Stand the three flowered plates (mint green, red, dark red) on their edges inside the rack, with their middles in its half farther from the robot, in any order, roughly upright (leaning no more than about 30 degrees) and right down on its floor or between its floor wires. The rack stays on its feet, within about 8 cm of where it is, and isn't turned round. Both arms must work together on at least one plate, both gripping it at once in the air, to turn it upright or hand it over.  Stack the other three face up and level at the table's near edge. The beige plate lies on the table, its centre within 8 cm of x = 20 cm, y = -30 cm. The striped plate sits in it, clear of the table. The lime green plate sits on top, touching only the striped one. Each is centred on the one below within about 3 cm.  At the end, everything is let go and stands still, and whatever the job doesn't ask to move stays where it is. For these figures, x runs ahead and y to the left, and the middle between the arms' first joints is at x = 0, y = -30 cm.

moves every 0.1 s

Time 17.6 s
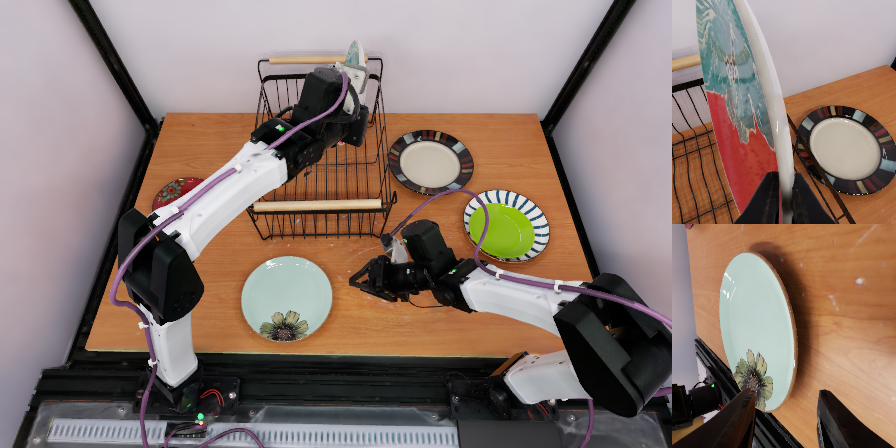C559 R504699332421560514561579499031 L506642401540545580591494458005

R479485498494494509500 L513532536484504486496
R482485498495494508500 L513531530485505487496
R484486498496495507500 L513528521487506489496
R486487498497495506500 L512525515489507491496
R488489498498496505500 L512523512490507492496
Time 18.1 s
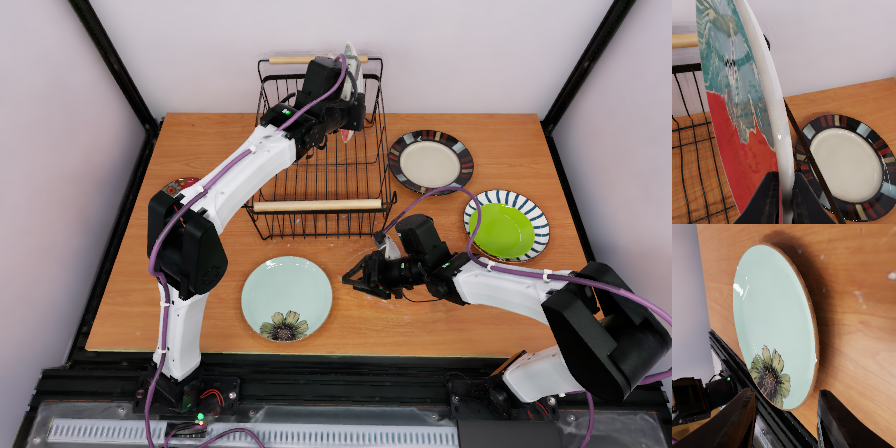C559 R501697332418557509557582496031 L506649413540549577591481464005

R489489498498496505500 L511520511492507493496
R490490498498496504500 L511519510493507493496
R490490499499496504500 L510520508493508494496
R491490499499497504500 L509519507493508495496
R492491498499497504500 L509518507494508495496
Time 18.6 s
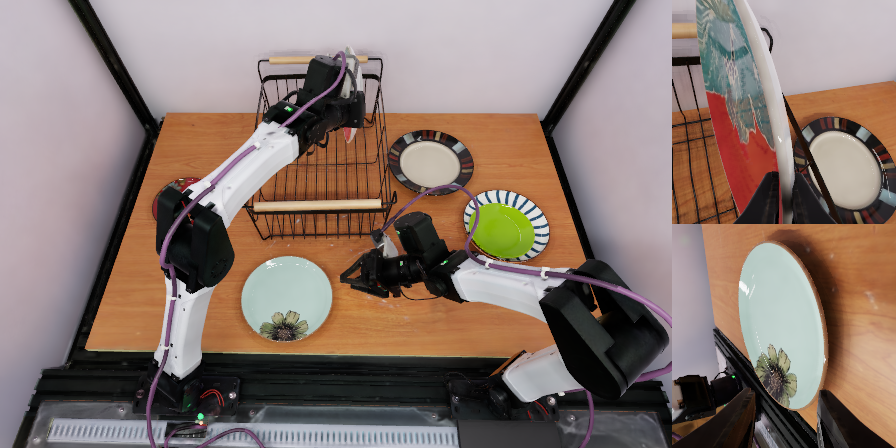C559 R500696332417556507555583496031 L506652417541550576591476466005

R493493498499498503500 L509518506495508496496
R495495498499498502500 L509519505495508496496
R497497499 L510517503495508496496
L510515503496508496496
L510513502496508496496
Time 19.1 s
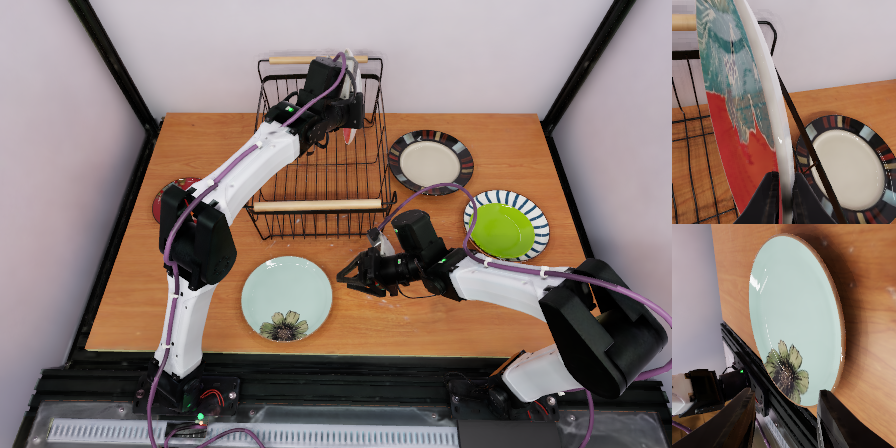C559 R498694332416553505553584497031 L506654418541551576591475467005

L510511502497508496496
L510510502497508496496
L510510502497508496496
L510509501497508496496
L509506499498507496496
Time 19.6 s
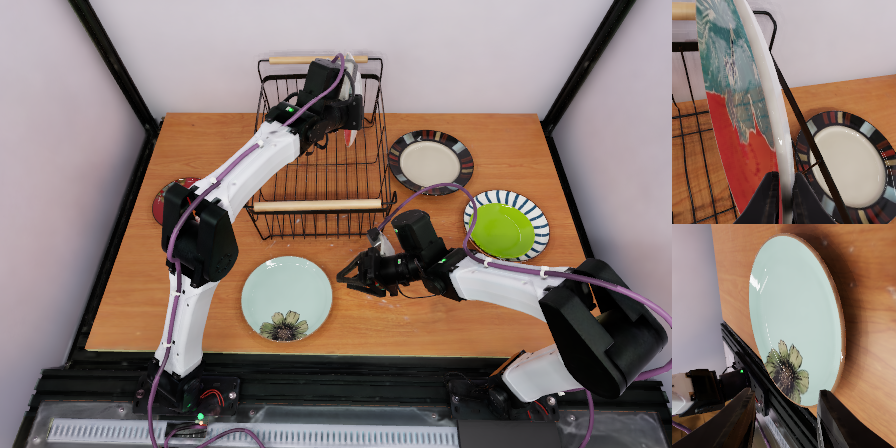C559 R498694332416553505553585497031 L506658419543553573590474466005

L509500497499506496496
L509494496500505497496
L507494497501504498496
L504495498
L502497499
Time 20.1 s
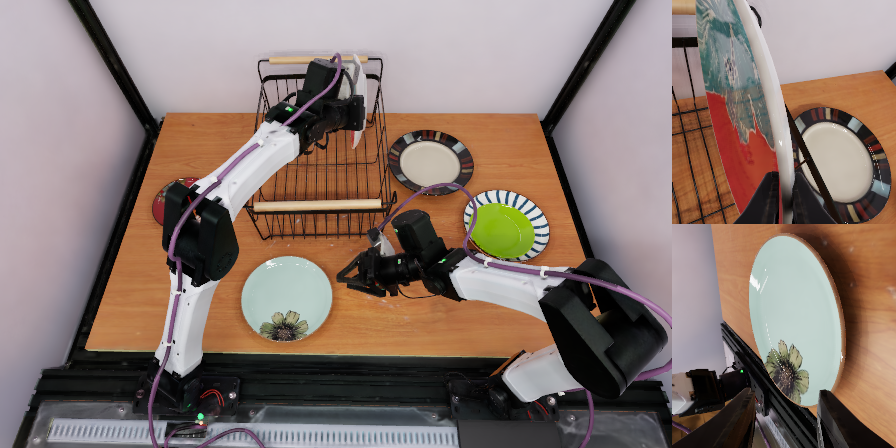C559 R498694332416553505553585497031 L508658418548552571588470462005

L500498499
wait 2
R500506499 L501504501
R499510498 L502509502502499500496
R498522496501500501500 L502519504
R497532494 L502532506
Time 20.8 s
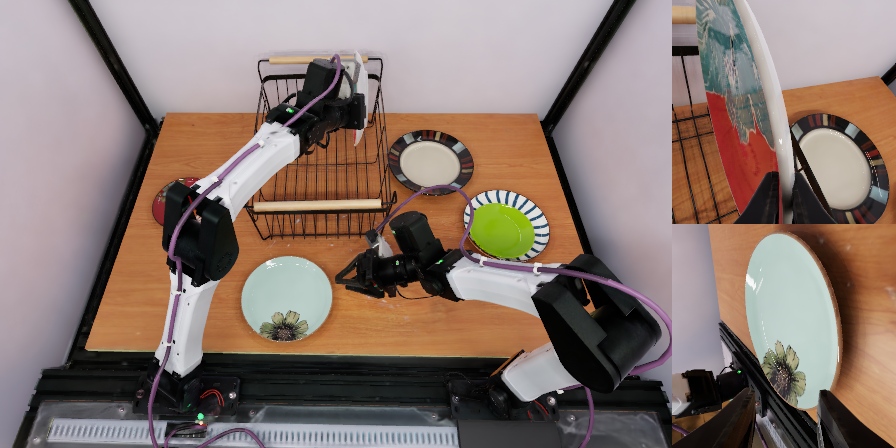C559 R497697331416554504554584496031 L509657419549549572587470461005

R496539491 L498544505
R494536493502501502500 L497547503497499503496
R493521498504502504500 L497540503497499502496
R488510503505503504500 L496534503498499504496
R486504505505503504500 L494530503499499505496
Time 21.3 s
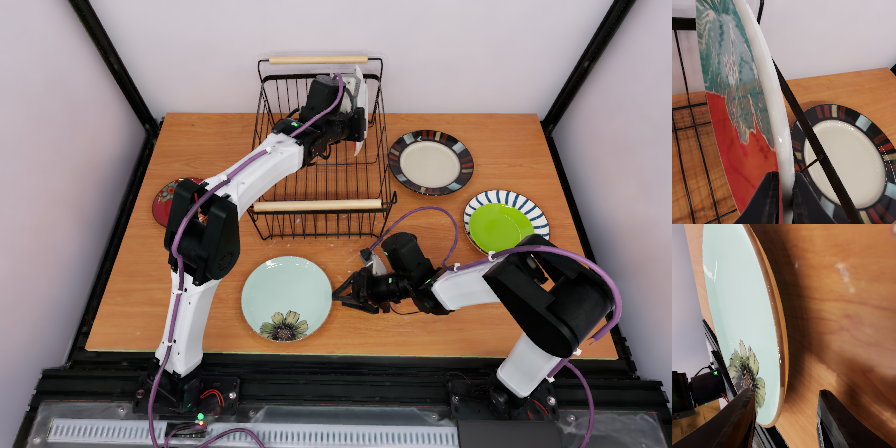C559 R495710328416554502553584496031 L509666420549549572587470461005

R486502504504502503500 L494528502498499506496
R488502505503503502500 L493529502498499506496
R489499507503503502500 L493529501497499507496
R488497508504503502500 L493529500497499507496
R488497509504502502500 L493529500496498507496
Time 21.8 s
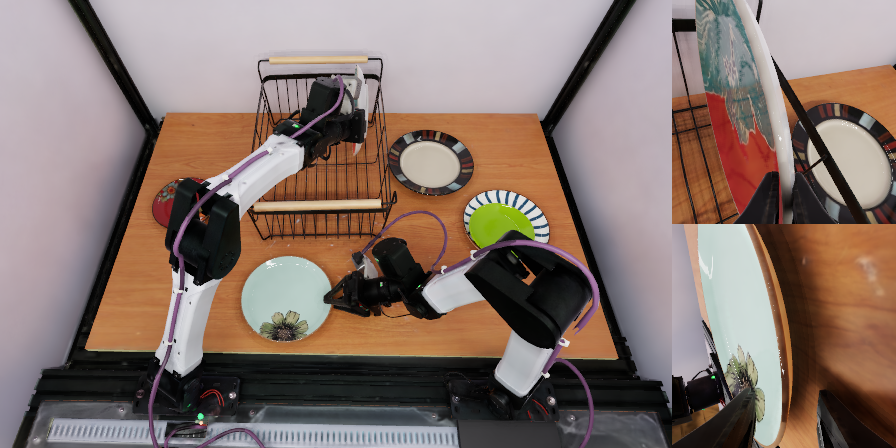C559 R491712327415553502553585496031 L509668420549549572587473459005

R489498508503502501500 L493528500496498506496
R490499508503503501500 L493527500496498506496
R491499506503503501500 L493526499496498505496
R494499505502503501500 L493525499496498505496
R497498505502502501500 L493525499496498505496
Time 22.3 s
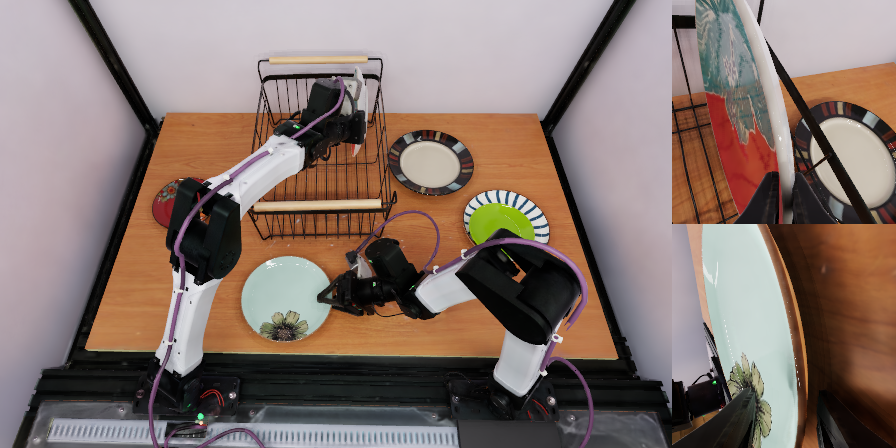C559 R487712328415552503552585497031 L509669421548550572588474460005

R499498506 L494524499497498505496
R499499505 L495520499497499504496
R499499505 L497513499498500502496
R499499505 L499503500
R500498505
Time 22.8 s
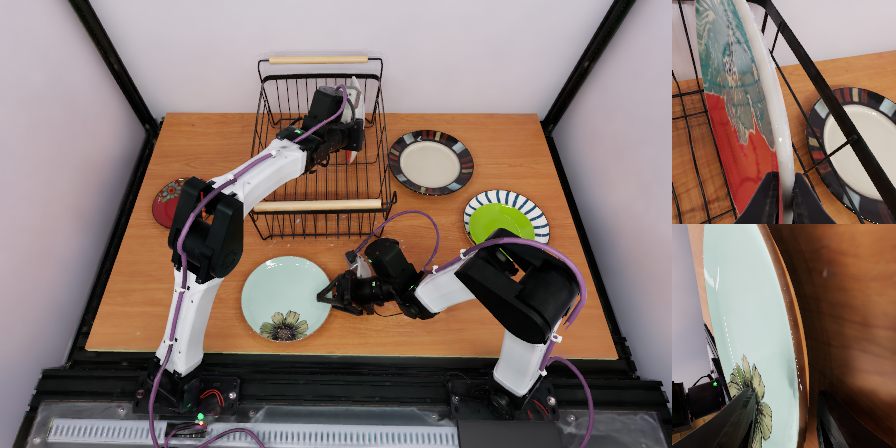C559 R487712328415552503552585497031 L508675420545554571589476462005

R500499504
R500499503
R500498502
hold
hold
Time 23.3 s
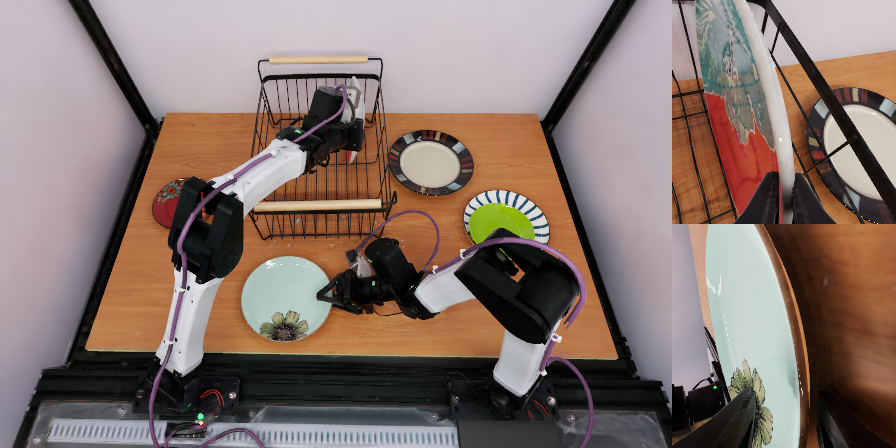C559 R487712329415552505552585497031 L508675420545554571589476462005

hold
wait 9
R500499500500500500469 L499499500500500500516
R500499500500500500469 L499499500500500500516
R500499500500500500484 L499500499499499500514
R499498500501500501495 L499512492493499502500
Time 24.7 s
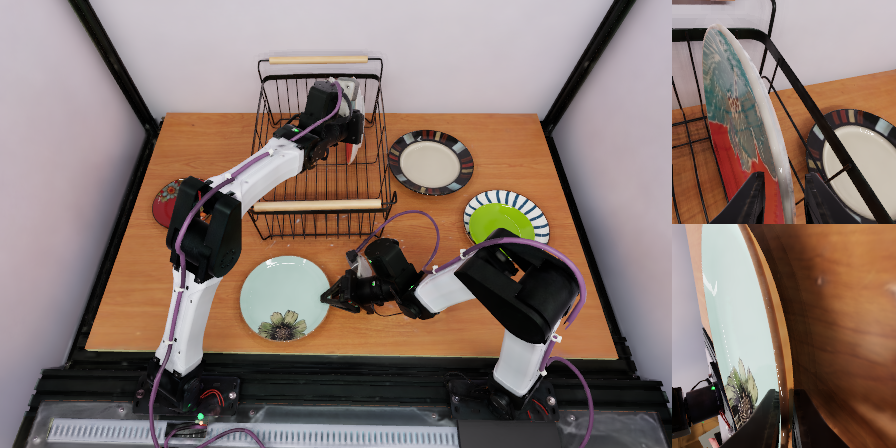C559 R487712329415553505553585497006 L507669423547546575588477459019

R499498500501500501495 L500519489491499503500
R499498500501500501495 L500521489490499503500
R498486501 L499521489490499503500
R497475501500500501495 L498520490491499503500
R495465501 L498517492492499503500
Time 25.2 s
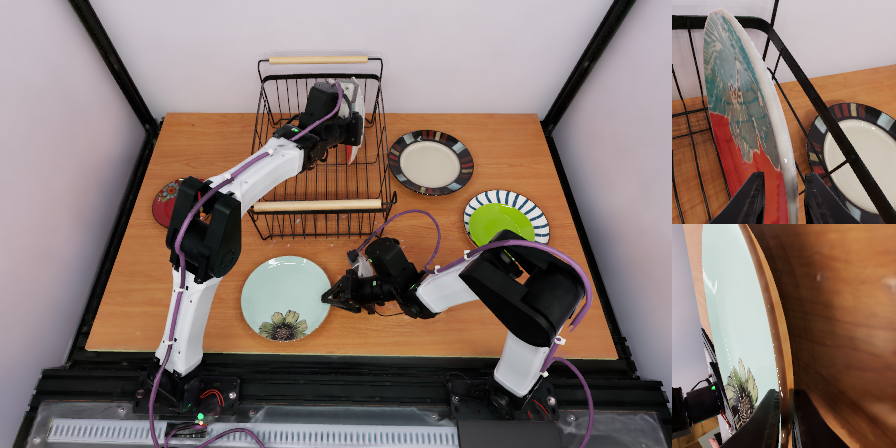C559 R488711328416555505555584495006 L507671422546550574589476461019

R491456502500500503495 L499513494494500503500
R488460504502499505495 L498506491496500502500
R486466504503499506495 L496499490
R487474503504498506495 L492489483
R488479502503498506495 L486483476
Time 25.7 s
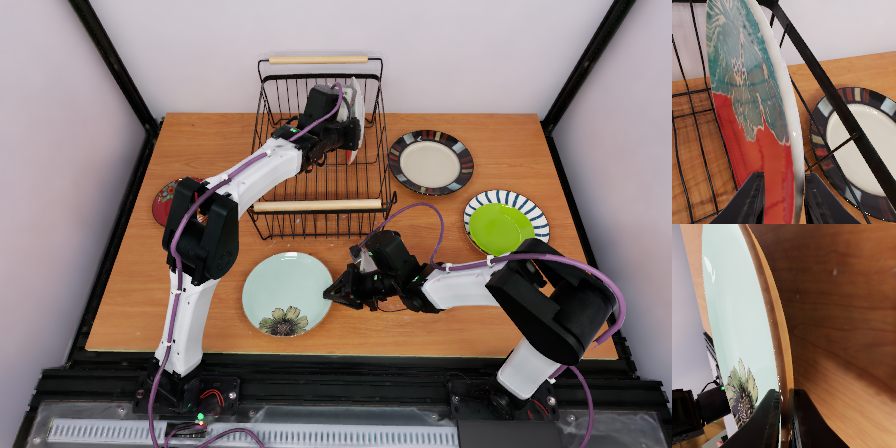C559 R489707329419558505557581490006 L505673418544555571590476463019

R486477502504497507495 L483478468502502502500
R485475503506497508495 L482475465503503504500
R485475503506496509495 L487483473503503504500
R488478503505497508495 L490488472505505510500
R492484503504498506495 L490494469506508515500
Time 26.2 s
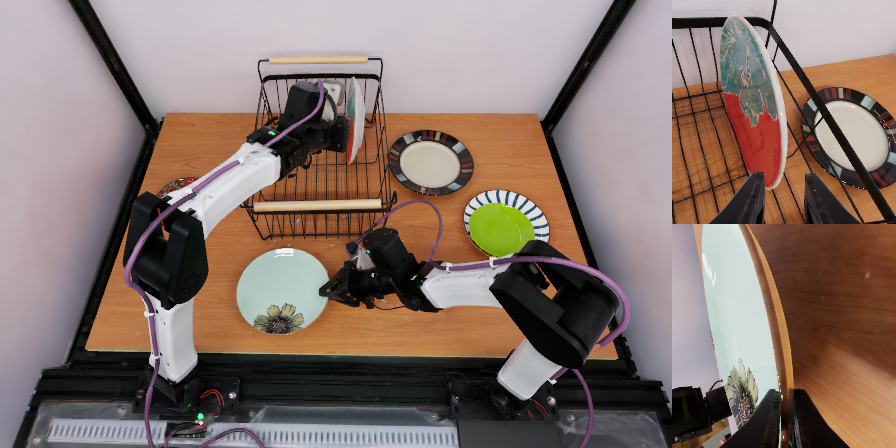C559 R487703329417555506554584493006 L499660407545552573589479460019

R495490501502498504495 L490501468505508518500
R497495499501498503495 L489496465507510521500
R499499498 L489490464509511523500
L489492462510512526500
R501502499 L490494461510513528500
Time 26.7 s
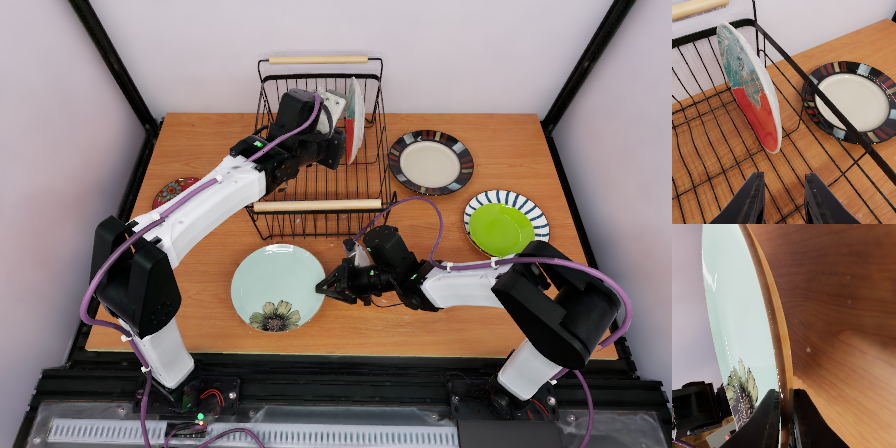C559 R485700330414551505551586496006 L497653393543554573585502448019

R502503499 L492497463511513529500
R502504499 L492501465510513530500
R504504494 L492503468510512531500
R506503488 L493503469510512531500
R511501474 L493503470510512531500
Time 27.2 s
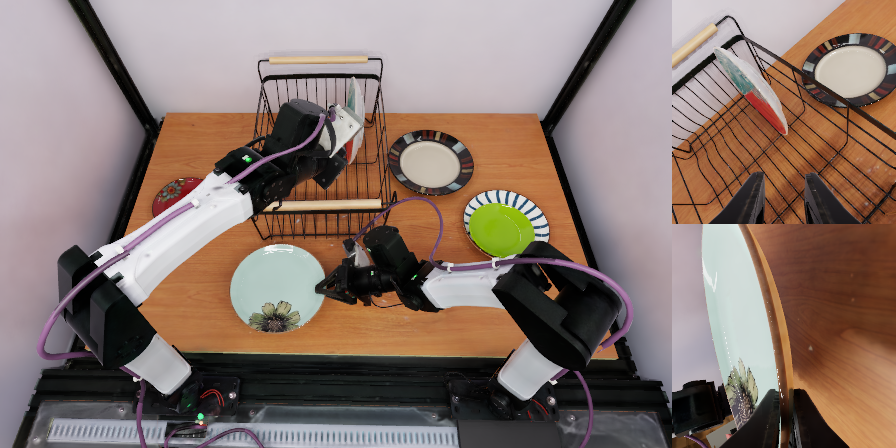C559 R485699328414550505550586497006 L496645378539555574571533438019

R516500462 L493504471509512531500
R515502468500502498495 L493508481506508525500
R517500471501504497495 L493510485505507523500
R521500475502506496495 L493509487505506521500
R526499470503508496495 L495506484506507521500
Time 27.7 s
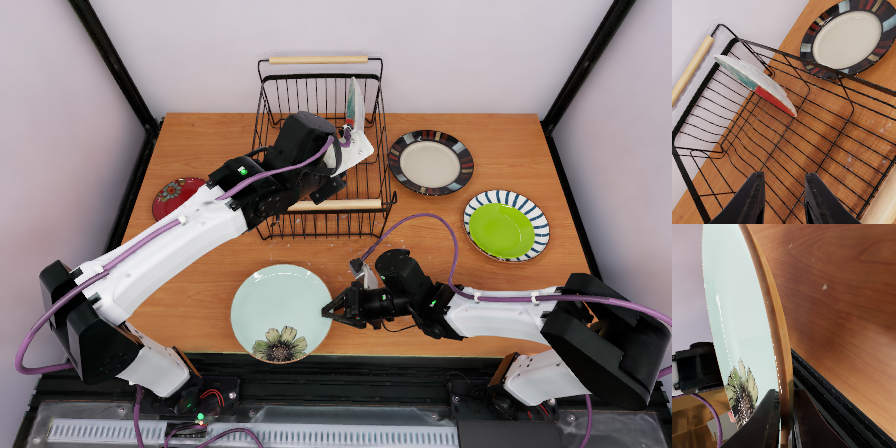C559 R490694314412547503547588501006 L495643369534557575554553435019

R523503477502507495495 L496504487505506516500
R525500484503508494495 L495501485506507518500
R529499492504510492495 L495501484507507520500
R531502495505511491495 L496503484507507520500
R531496504507511491495 L497502483507508520500
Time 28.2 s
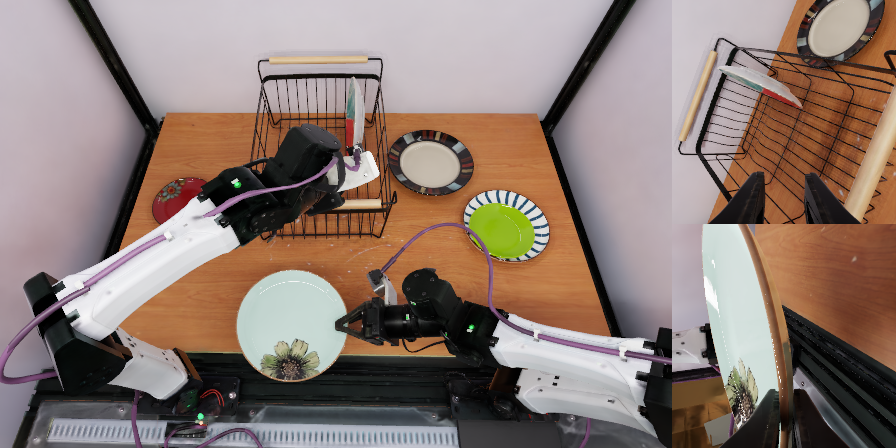C559 R496683305409542508542590508006 L495639361532556576537566435019

R530496515508511490495 L495501485507507520500
R531497524509512488495 L495501485507507521500
R528490534511512489495 L496501485507507520500
R523480542513512492495 L497500486507506519500
R519475545514510494495 L496498487507506518500
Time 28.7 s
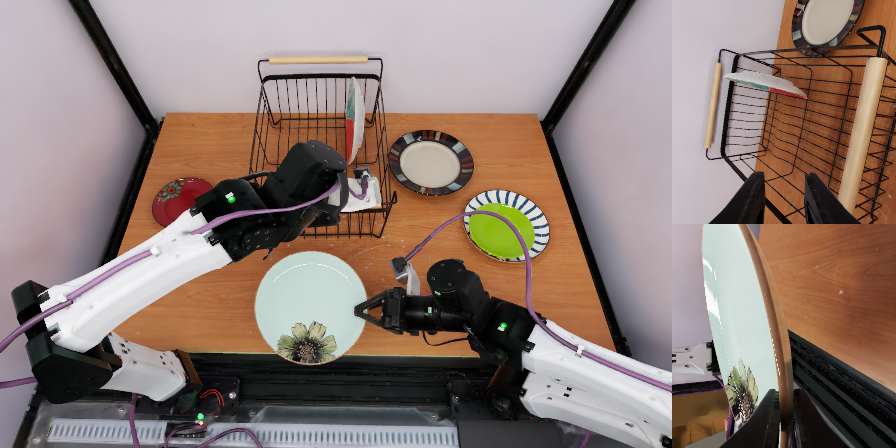C559 R505675312413544521547587512006 L494637354529556577518576438019

R515482536512508494495 L496498492506504515500
R512483533511505495495 L497498494505503513500
R511484533510504495495 L497497496505503512500
R511480538510504495495 L499497495505503512500
R510483536509505496495 L499498496505503510500
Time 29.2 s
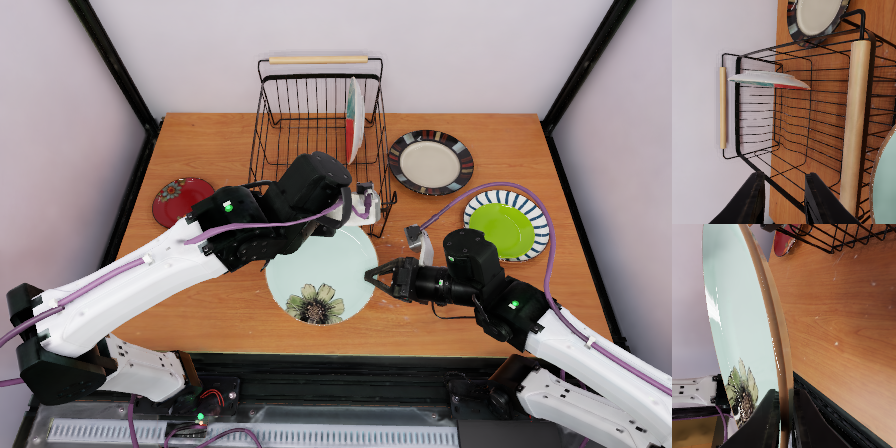C559 R509666324415541533549585520006 L493636350527556578505580441019

R508483536509504496495 L499498499504502508500
R508484536509503496495 L499499500504501507500
R508481541509504496495 L499500501503500506500
R508484537508504496495 L501501501502500506500
R508483538508504497495 L501501502502500505500
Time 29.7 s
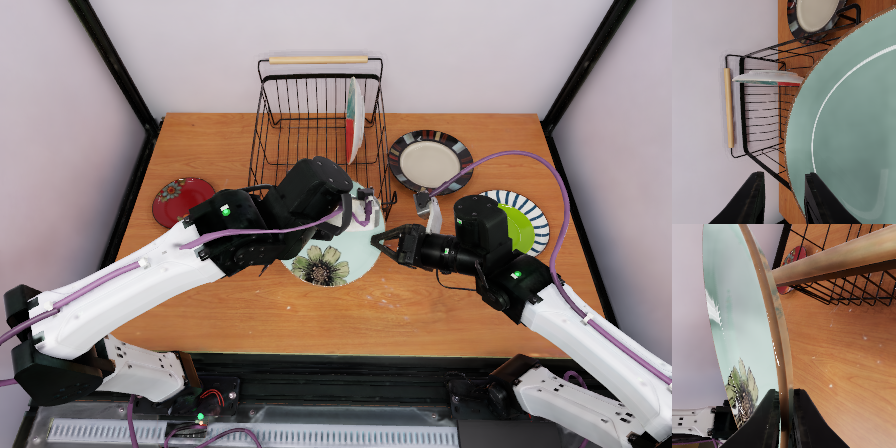C559 R512658337417538541551582526006 L493635348526555579501582443019

R507483538507504497495 L501501503502500504500
R508482543508504497495 L502502503502500504500
R508485538507505497495 L502502503501500504500
R508484539507504497495 L502503503501500503500
R507483541507504497495 L502503503
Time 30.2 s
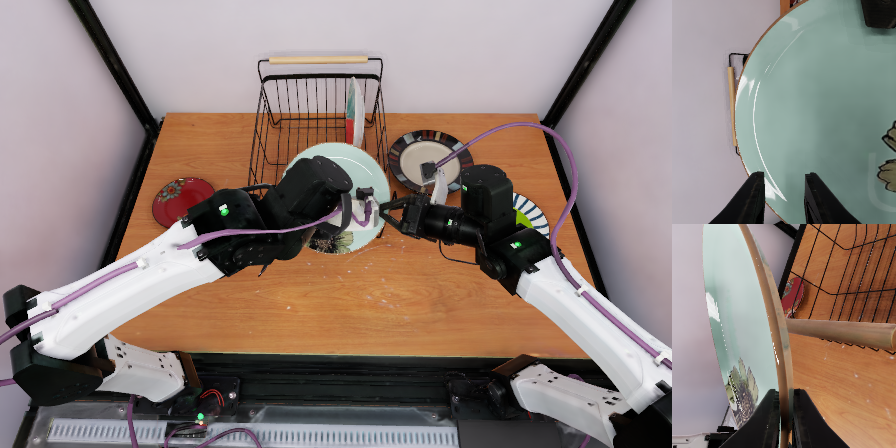C559 R514651349419536546552580530006 L492634348525554580499583444019

R508480547508505498495 L503505503
R508485541507505498495 L503505502
R509486541506506498495 L503505502
R509485543506505498495 L502502501
R509481549507506498495
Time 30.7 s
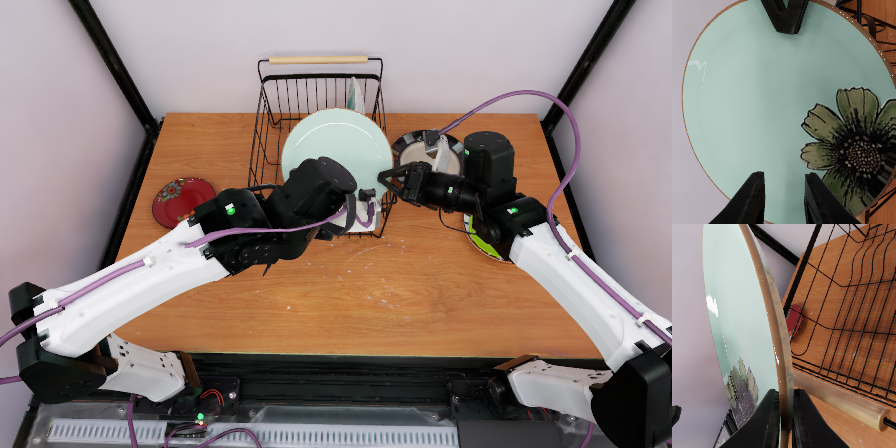C559 R515645363421533551554577533006 L493636349524555580497583444019

R510485543506506497495
R511488543504507497495
R512489545503508497495
R513489551502509496495
R514495543500509496495
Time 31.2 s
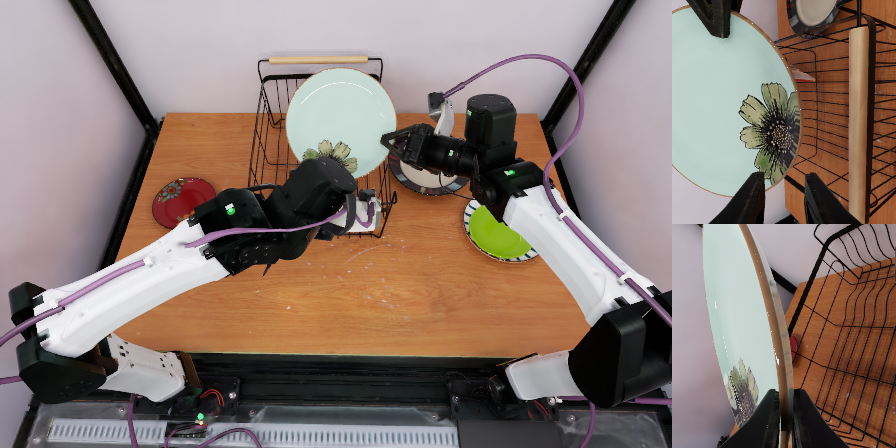C559 R517637378423530557556575535006 L493636349524555580497583444019

R516502543495510495495
R517508545491512495495
R517510541491512495495
R518519536485513494495
R519527527479513494495
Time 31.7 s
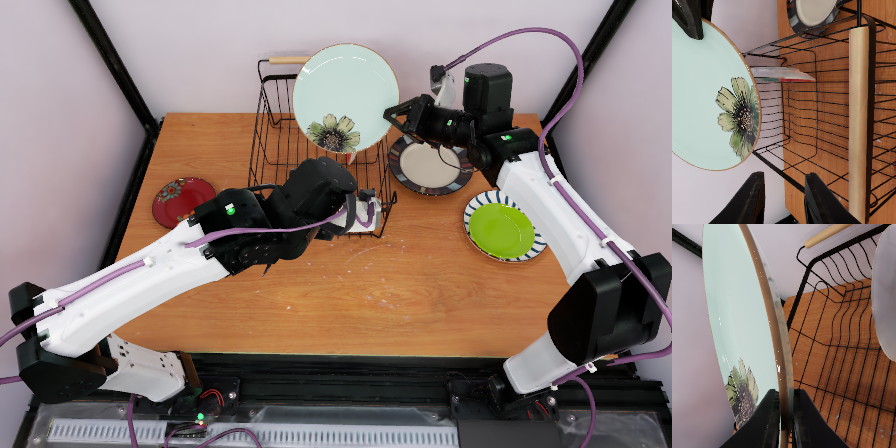C559 R519635390427535559559576528006 L493636349524555580497583444019

R515529514473512496495
R513533504469511497495
R510536486465508498495
R507535474464505499495
R504534468466503500495
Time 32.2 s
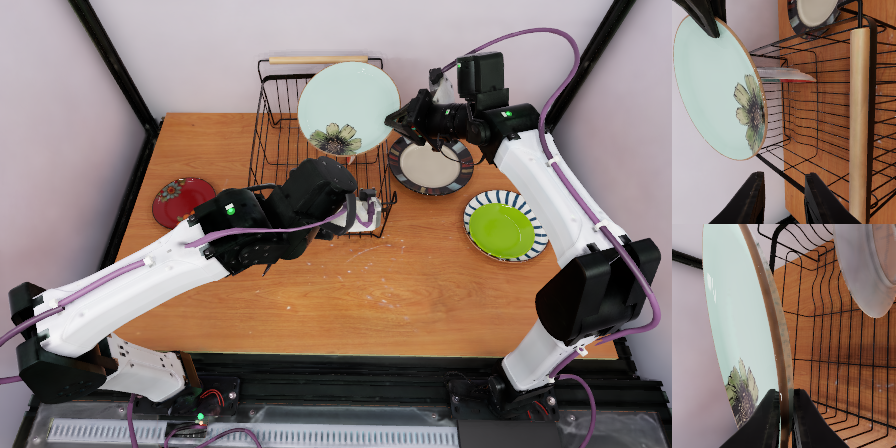C559 R520641388431552551561579502006 L493635349524555580498583444019

R502532467470501501495
R500527469474500502495
R499519475480499502495
R499518477483499502495
R499517479485499501495
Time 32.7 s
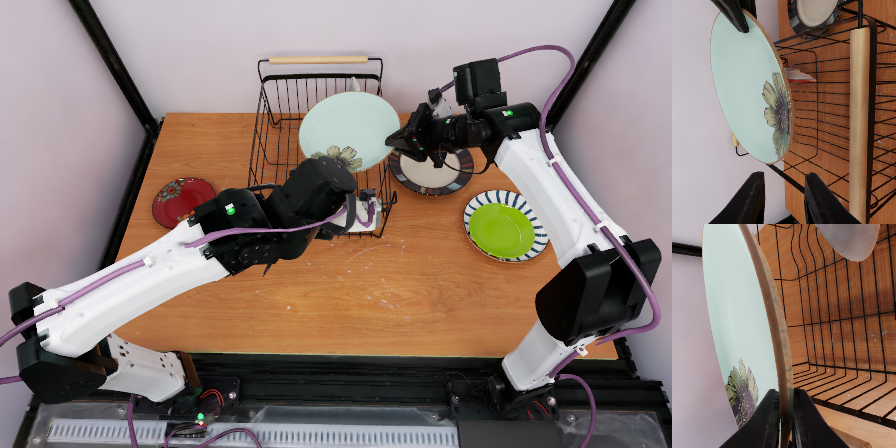C559 R520646381430559540559579486006 L493635349524555580498583444019

R499517479486499501495
R499518479486499501495
R498519478486498501495
R499518480488498501495
R499517479488498501495
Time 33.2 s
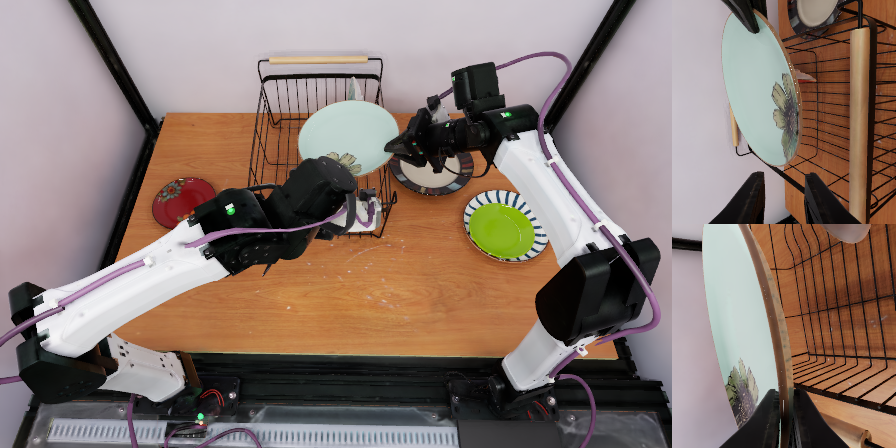C559 R520649379429561536558579481006 L493635349524555580498583444019

R498517479488498501495
R499514480489499501495
R499512481490499500495
R499510482491499500495
R499509483492498500495
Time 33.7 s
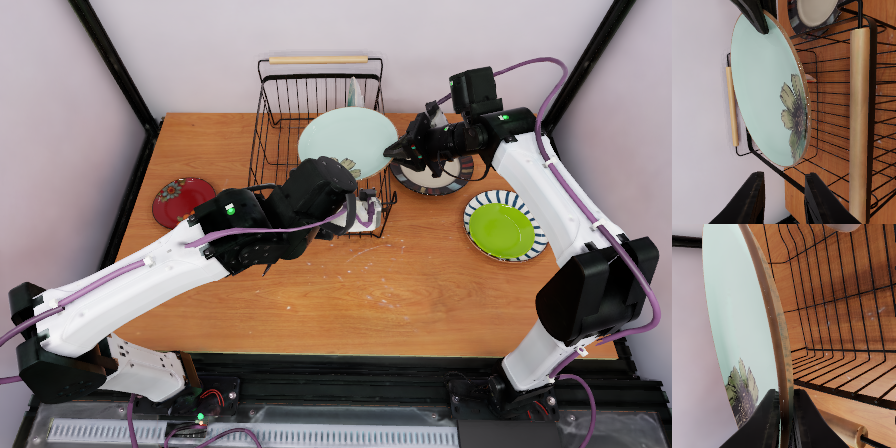C559 R520650378429562534558579479006 L493635349524555580498583444019

R499509483492498500495
R500509483492499500495
R500508485492499500495
R500506489494499500495
R499503494496499500495
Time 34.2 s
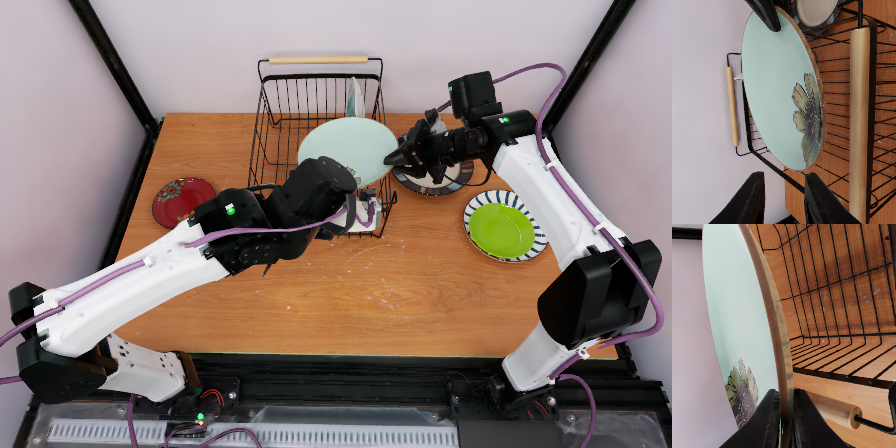C559 R520652374429564529558577475006 L493635349524555580498583444019

R500502498
hold
hold
hold
R500500502
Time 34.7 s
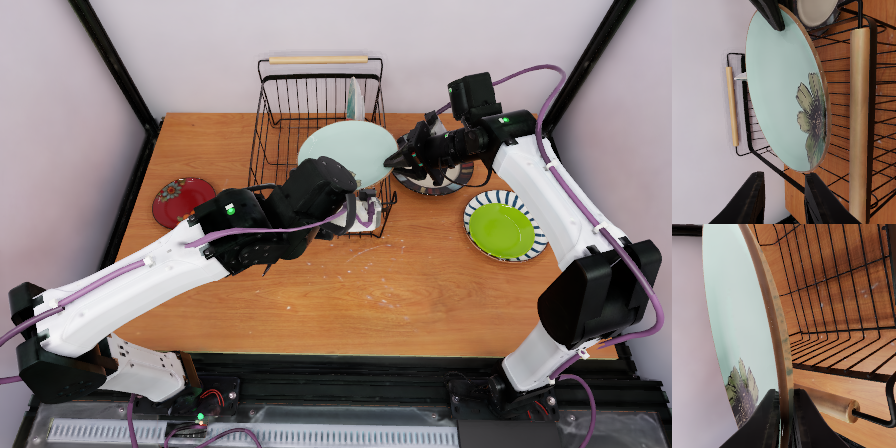C559 R520653373429564528558577474006 L493635349524555580498583444019

R500500502 L500505501500500500527
R500500502 L500509502499500499527
R500500502 L501521505498500498517
R500500502 L501533506497501498500
L501538510496501498500
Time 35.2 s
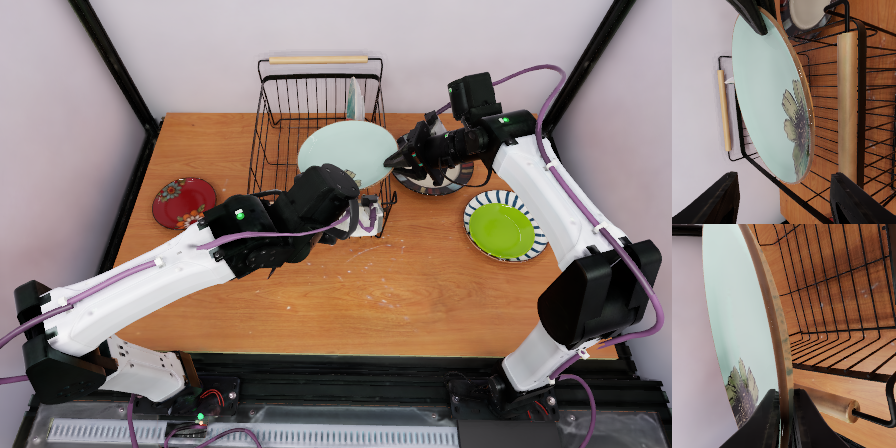C559 R520653373429564528558577474006 L494642350524557579497582442046

L500532513497500496500
L502519511499501495500
L504514512500501496500
L505511512
L503510512
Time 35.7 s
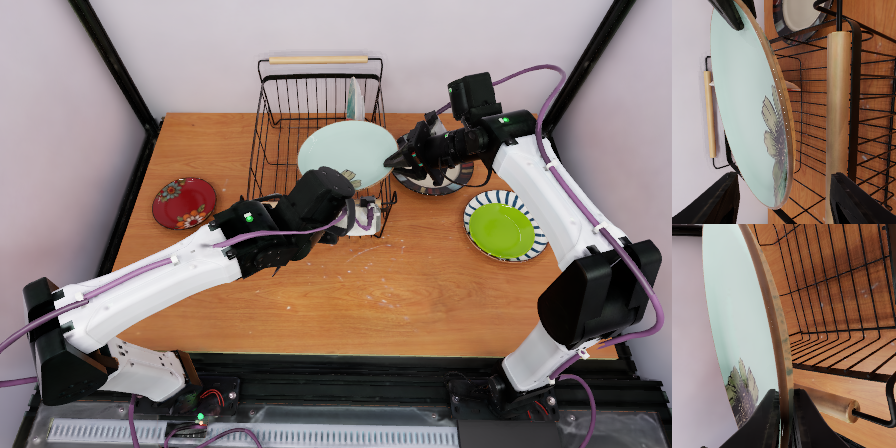C559 R520653373428564528558577474006 L495648354527556578502581441046

L503514511
L503518510
L503519510498501503500
L502518510498501503500
L501517510498501503500
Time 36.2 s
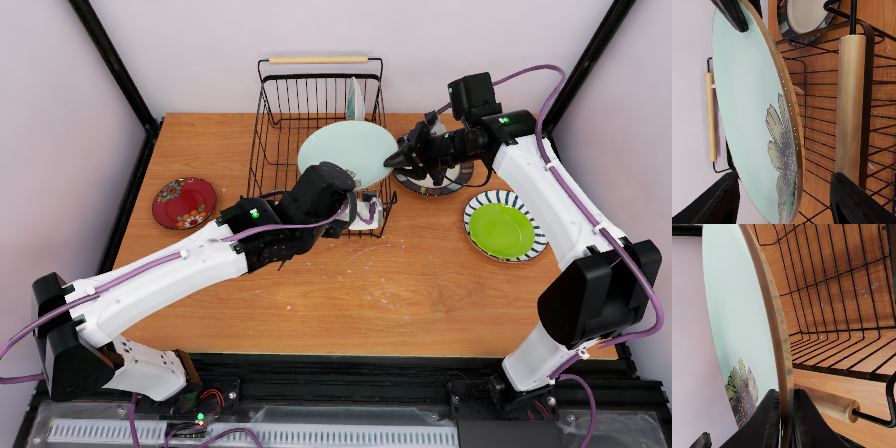C559 R520653373428564528558577474006 L496650357527556579502581442046

L501517509
L501516507
L500515505
L499514503
L498513502
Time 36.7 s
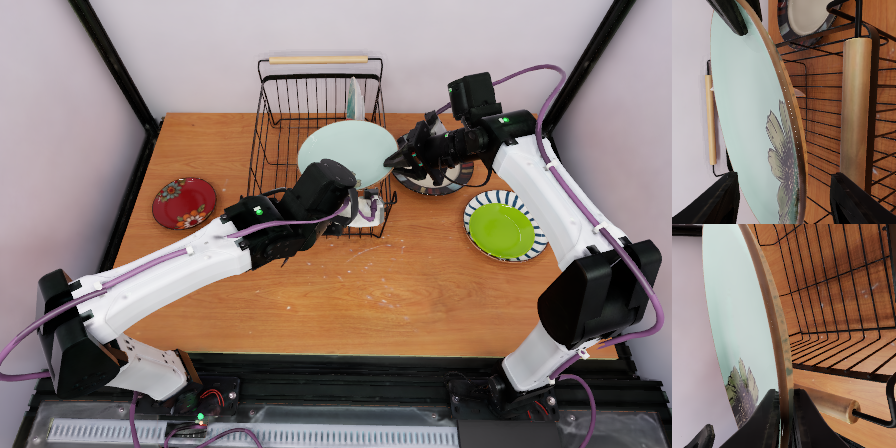C559 R519652373428564528558577474006 L497650359528555579502581442046

L498514502498500503500
L497514502498500503500
L498512502
L499508501
L500502500
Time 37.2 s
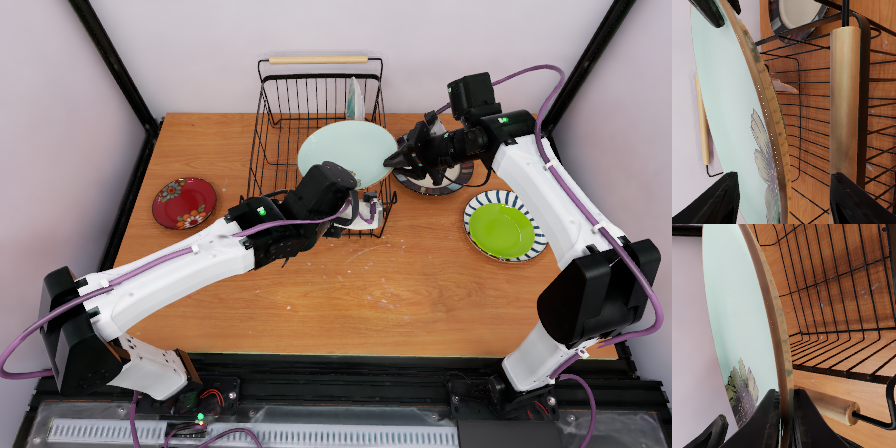C559 R519653373428564528558577474006 L496654359526557578500580440046

hold
hold
L500499500501500499460
L500499500501500499460
L499499500500500500470
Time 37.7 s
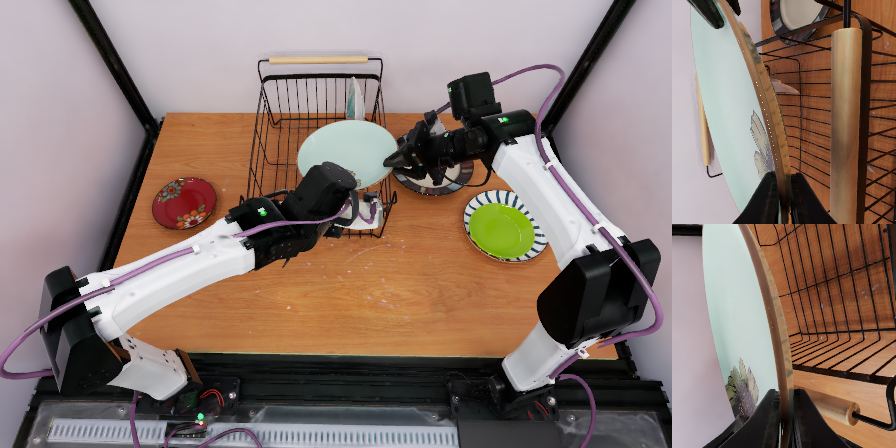C559 R519653374428564528559577474006 L496654360527557578501581441005

L499499499500500500496
L499499498
L499500498
L499499498
L499500498
L499500498
L499500498
L499500498
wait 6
R500500499500500500529
R500500499500500500529
R501501500500501500524
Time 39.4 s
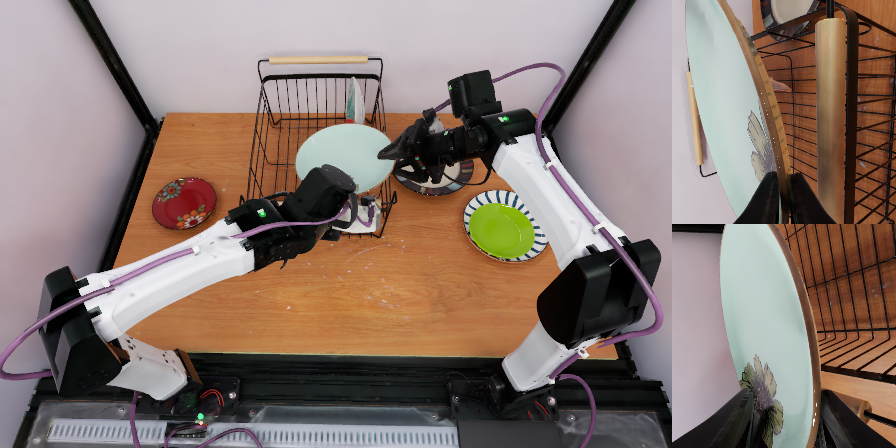C559 R518651373426562528557579475033 L495656359526559576499579439005

R504506500499502497500 L502491503
R504506500500501497500 L503491503502500498497
R503506500500501497500 L503491503502500498496
R506506499500501497500 L503483503502500498496
R509506498 L503476503502500498496
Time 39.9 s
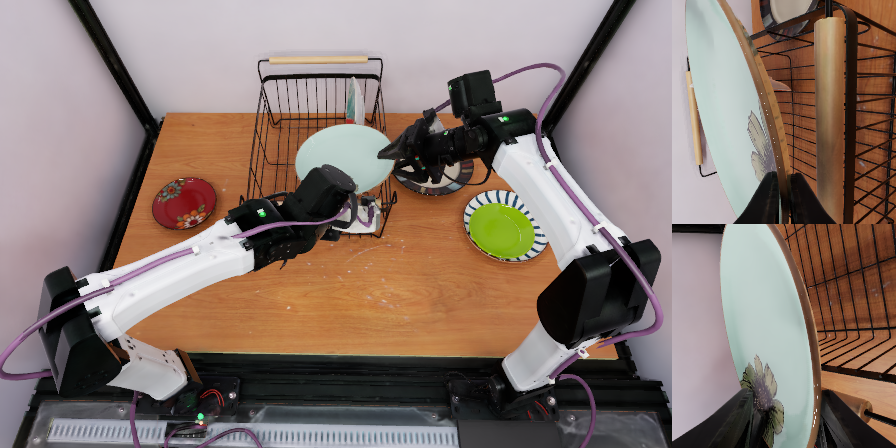C559 R518651373426562528556579475034 L495656359525560576498579438005

R517507494 L503469503502500498496
R524508491 L505463504503500497496
R533513487499501497500 L507467506504499495497
R536521483496501497500 L508472509505498494497
R536530482495505497500 L508479510506497493497
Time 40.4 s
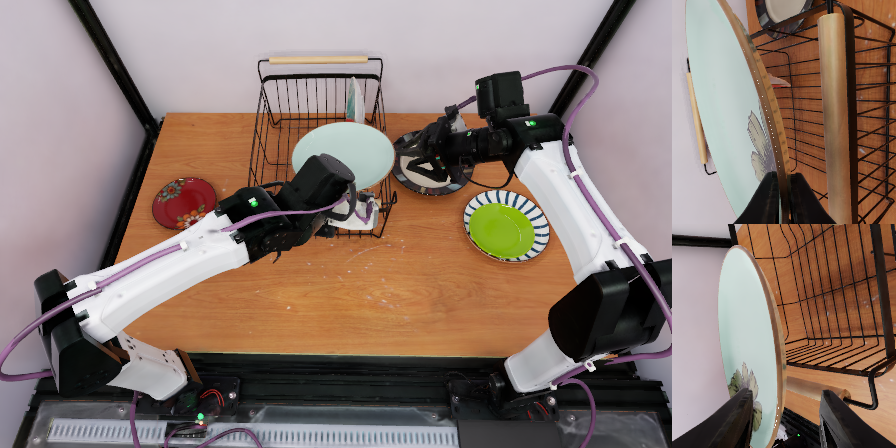C559 R528648372427559534554581477034 L494652357524563574494577436005

R536534483494509497500 L509481511506497493497
R533537487495513497500 L510480511506497492497
R530535494497517498500 L510479512507497492497
R527536501498520498500 L509479512507497492497
R526537506497523498500 L508480510506497492497
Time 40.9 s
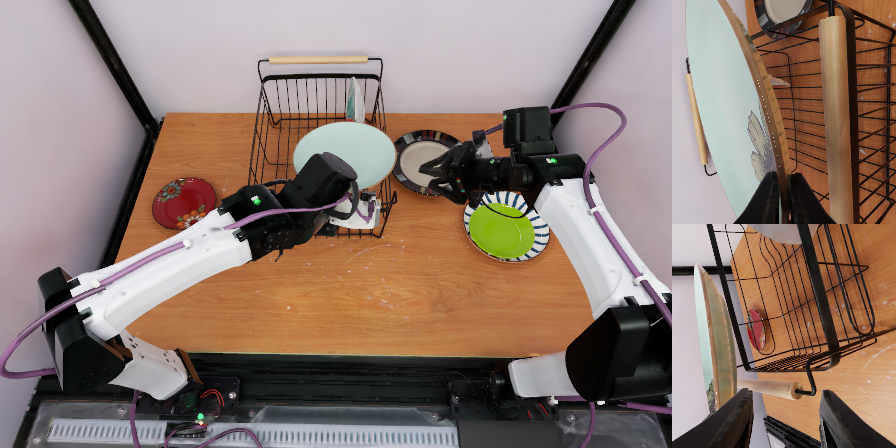C559 R538655368432557545549582470034 L495651358525563574494577437005

R524536512497525498500 L506482509506497493497
R523535516497526498500 L504486507505497494496
R521535518497527498500 L500491510503497496497
R519535519497528498500 L496496513501498497497
R518536518497528498500 L492498524498497495497
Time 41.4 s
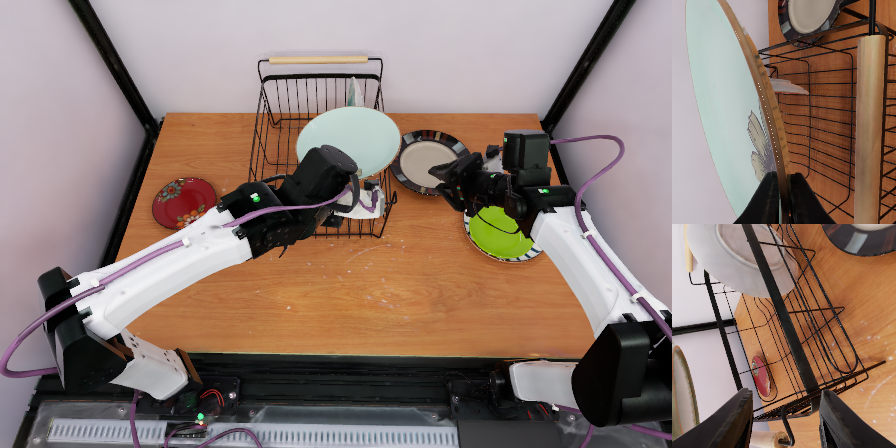C559 R544662373445555563538583460034 L496646361527557578500580441005

R515536517497527498500 L487498535496495492497
R513530512497521498500 L490499530495497492497
R514530512498522498500 L493499530493497488497
R514533512498522498500 L497500529491497483497
R512534508497519498500 L501500523491499484497
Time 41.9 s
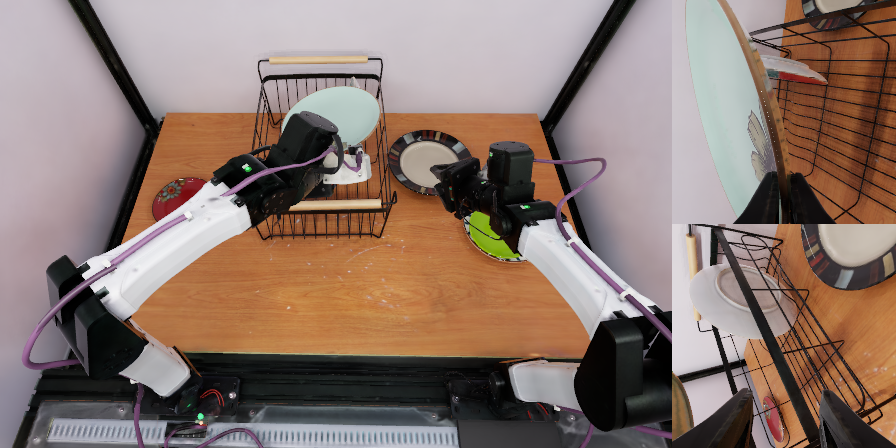C559 R546667377459552575527585455034 L490645375524558578516577438005

R513536509496521498500 L500501524490497481497
R515539511497523498500 L500501522489496479497
R516546513496526498500 L504500520488495476497
R517551513496527498500 L504500518487494474497
R519550514497529498500 L502500514487493473497
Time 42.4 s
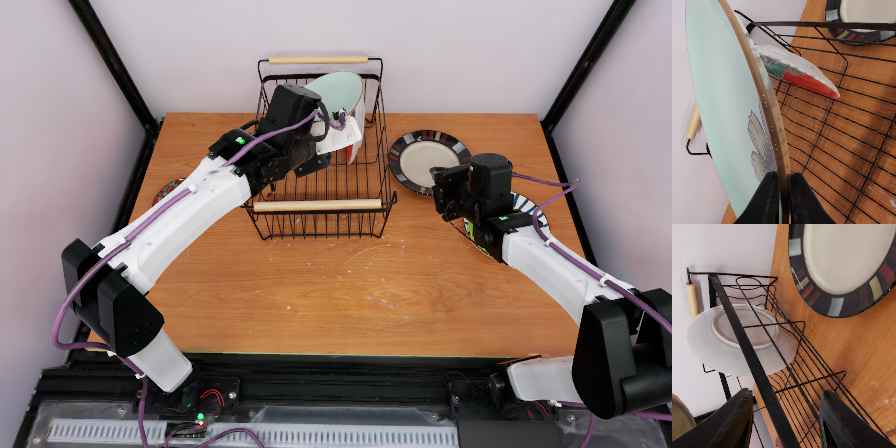C559 R547674382474550583515587452034 L487645386527559576541564435005

R520547514498529498500 L502499510486493472497
R521545513499529499500 L500497509486492472497
R522544512499529499500 L499495509487492472497
R521542508499527498500 L499496509487492472497
R520540505499525497500 L499498510486492473497
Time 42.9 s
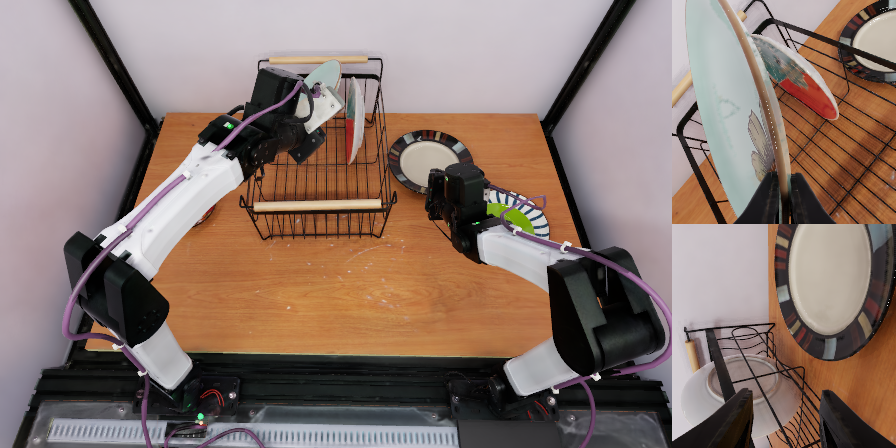C559 R550684389494547588499588453034 L484644392532559574568541439005

R519536502498522497500 L504501514486493472497
R519534499497519497500 L508502517487494472497
R517531496496516496500 L514507519487495472497
R515528494496513495500 L519508521487495471497
R512525493495510495500 L525508526488496470497
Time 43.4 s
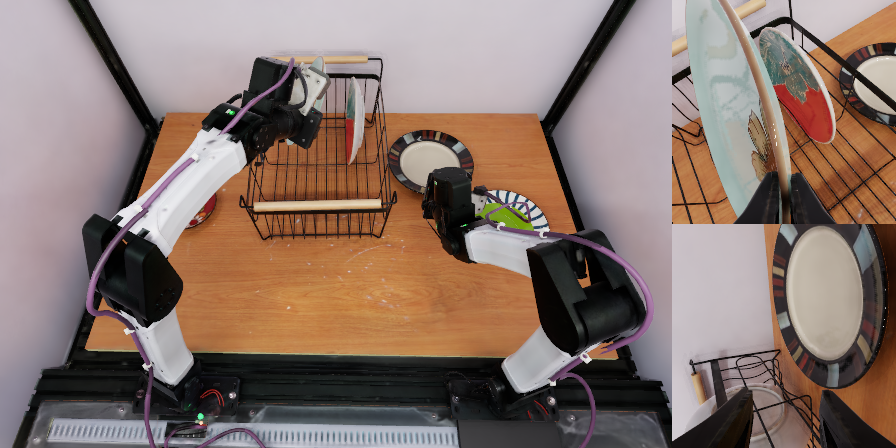C559 R552687392506544590491590457034 L484648402536560572585510448005

R511524492495508494500 L528508530489496469497
R510525491494507494500 L529509530491497471497
R509525491493506494500 L527508527493499474497
R509527490493506494500 L524505521495501477497
R509524490493505494500 L518497512497503483497
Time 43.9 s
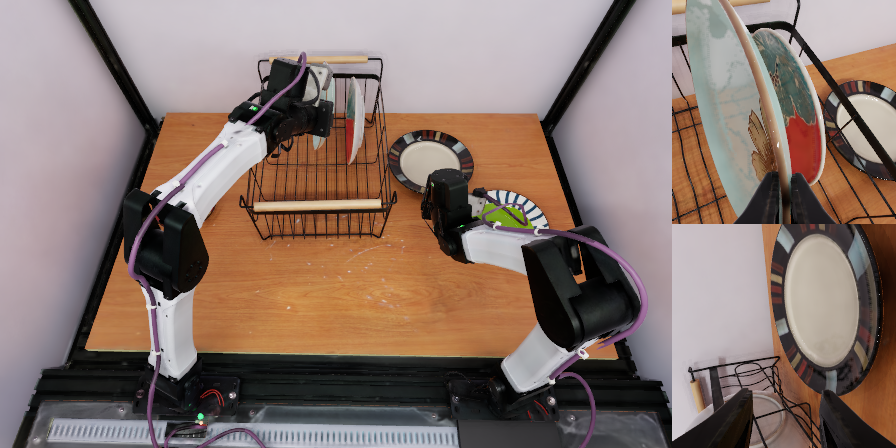C559 R553689391510545589491589456034 L491657414543558569590483459005

R508519491494504495500 L515493509499504486497
R507511494496503497500 L512491507501504488497
R504506496498501498500 L512492508502505489497
R502504497 L511496507501505491497
R500503498 L510500505500506492497
